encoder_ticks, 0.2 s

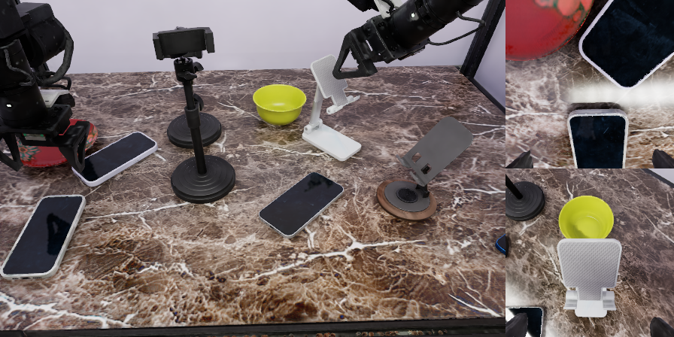R joints 33 97 77 -30 -7 -7, 388 -152 181, 49 43 -76, 63 -77 -3, 95. L joints -13 93 64 -61 -3 -11, 269 347 81, 0 5 -100, -4 -100 -5, 95. Camera -157 32 435, 75 -1 -66, -2 -100 -1
2427,3149,2929,1702,1970,1973,95,1904,3101,2771,1352,2009,1928,95

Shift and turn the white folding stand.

2429,3150,2951,1698,1975,1962,95,1922,3118,2799,1259,2058,1909,95
